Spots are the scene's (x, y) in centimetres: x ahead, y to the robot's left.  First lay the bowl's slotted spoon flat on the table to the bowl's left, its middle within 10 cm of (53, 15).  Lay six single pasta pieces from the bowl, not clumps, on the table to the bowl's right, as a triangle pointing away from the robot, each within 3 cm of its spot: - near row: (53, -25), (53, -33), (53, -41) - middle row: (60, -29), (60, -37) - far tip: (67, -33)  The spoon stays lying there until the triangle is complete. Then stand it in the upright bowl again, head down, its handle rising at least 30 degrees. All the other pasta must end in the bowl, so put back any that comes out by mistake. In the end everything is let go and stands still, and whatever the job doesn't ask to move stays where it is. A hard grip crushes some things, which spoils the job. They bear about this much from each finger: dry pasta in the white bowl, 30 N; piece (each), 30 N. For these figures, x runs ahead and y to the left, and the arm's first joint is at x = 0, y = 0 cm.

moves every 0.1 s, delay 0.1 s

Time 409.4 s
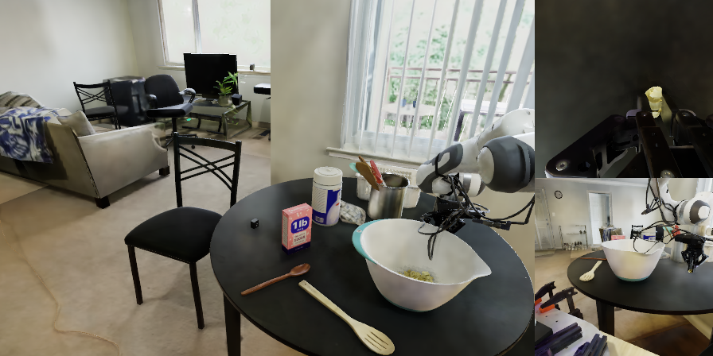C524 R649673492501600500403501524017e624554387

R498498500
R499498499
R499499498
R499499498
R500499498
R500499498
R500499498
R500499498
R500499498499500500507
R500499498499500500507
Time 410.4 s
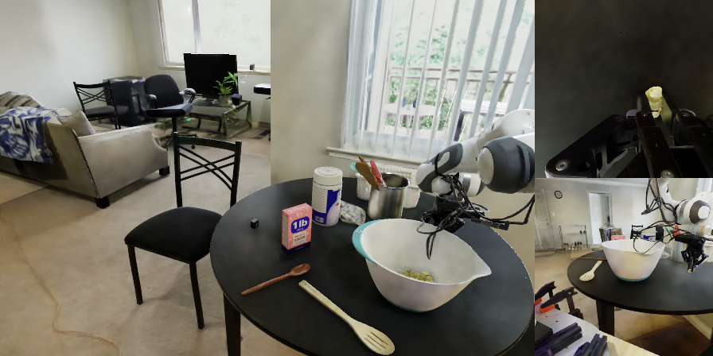C524 R649672493500600501403500524018e624554387

R500499498499500500506
R500499498
R500499498
R500499498
hold
hold
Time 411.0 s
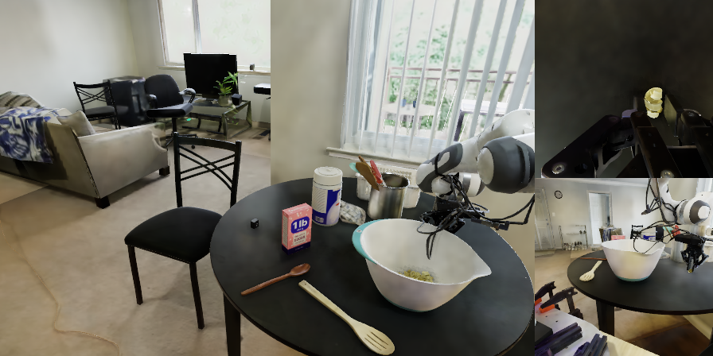C524 R649672492500600500403500524024e624554387

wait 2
R500485500
R500472500
R500451500501505501500
R499435499501510501500
R498425495501514502500
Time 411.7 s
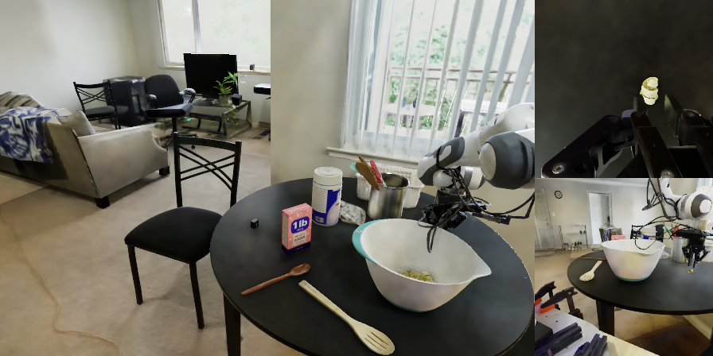C524 R650662494499600501403499526024e624548385

R496422491501517502500
R486428479501520503500
R477436470501523504500
R469456460500522503500
R464472454499519503500
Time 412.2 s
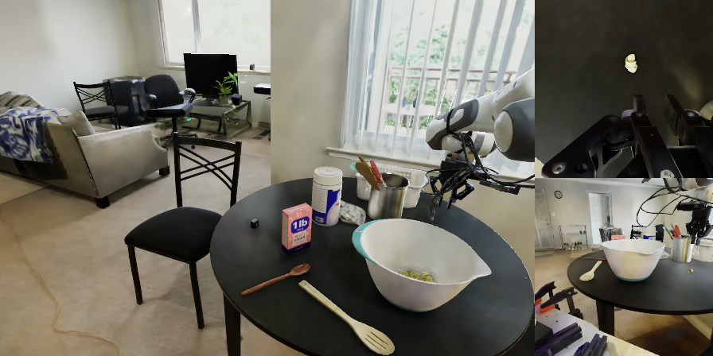C524 R646634492496600504411495546024e621533378

R463484452500517502500
R474494463501513501500
R475499464502512501500
R474501464502513501500
R470502462502513501500
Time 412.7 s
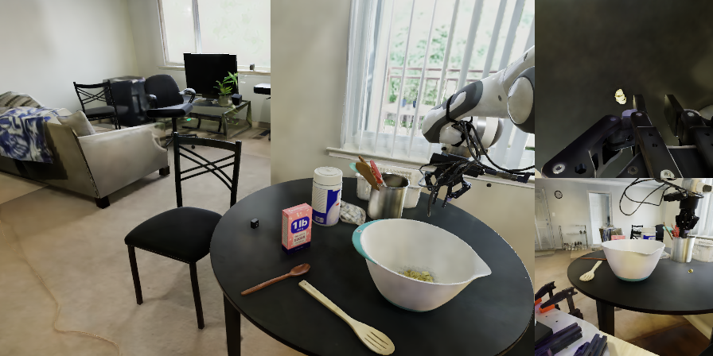C524 R634630479493600503419493558024e616519368

R475501470502511500500
R473499469503511501500
R472498468503512501500
R469499464503513501500
R476498471503510500500
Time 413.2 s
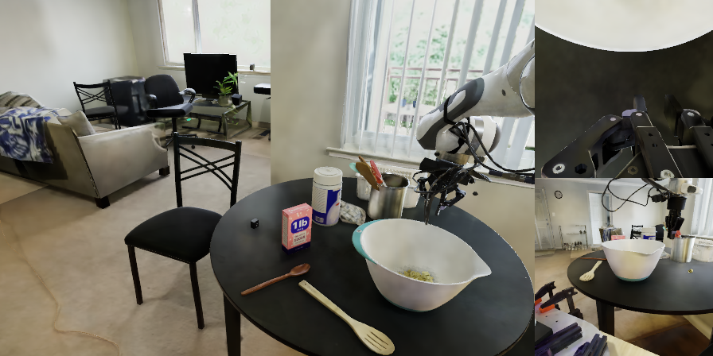C524 R624630468492600503426492567024e613512360

R475498470503510500500
R474498469504511501500
R470498466504513501500
R477498473503510500500
R474498472503510501500
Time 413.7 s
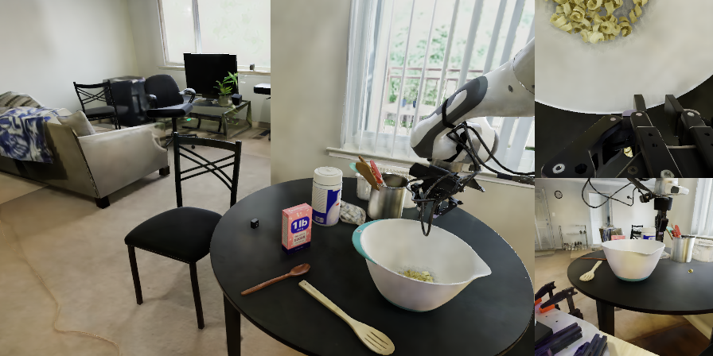C524 R613631458490599504434490574024e611506352

R473498471503511501500
R469499468504512501500
R476499475504509500500
R474503474504510501500
R473507474503512501500
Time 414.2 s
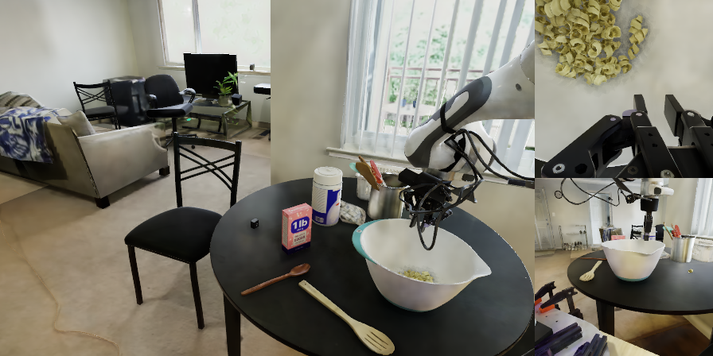C524 R604631448489599506441489580024e610503345

R469512471503514501500
R475509479503511501500
R480518486503512502500
R485527493504514503500
R487536497504516503500
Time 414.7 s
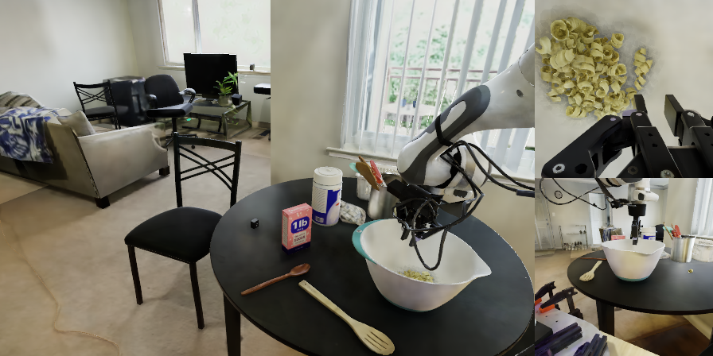C524 R595637439487599507453487587024e608502343

R489544501503514502500
R491545506502512500500
R493542509502509500500
R495536512502508500500
R496529513502507500500
